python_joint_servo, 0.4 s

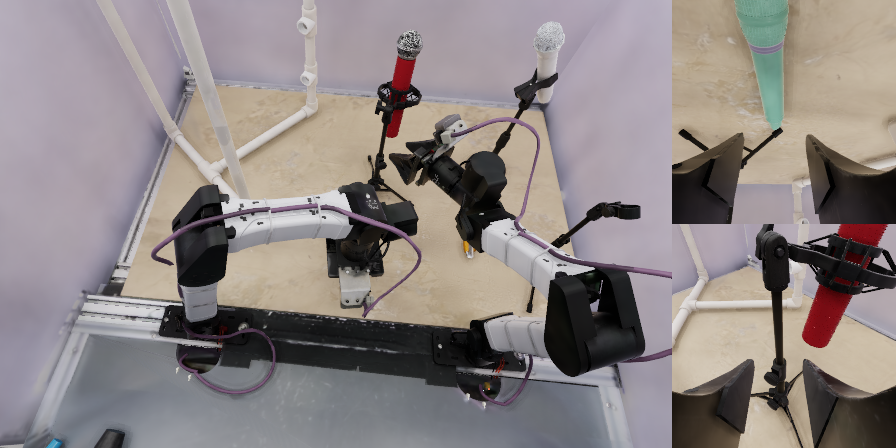R joints 20 75 37 38 -25 0, 361 -97 231, 71 71 -1, 71 -71 -1, 46. L joints -68 106 90 -74 -5 101, 176 -2 118, 7 4 -100, -17 98 3, 56. Camera -161 10 869, 46 3 -89, 9 -100 2
right.servo_j([0.342, 1.310, 0.641, 0.670, -0.442, 0.005])
right.gripper.move(0.046)
left.servo_j([-1.191, 1.852, 1.565, -1.298, -0.086, 1.769])
left.gripper.move(0.056)

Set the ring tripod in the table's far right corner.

right.servo_j([0.339, 1.310, 0.639, 0.666, -0.458, 0.007])
left.servo_j([-1.192, 1.832, 1.573, -1.305, -0.092, 1.766])
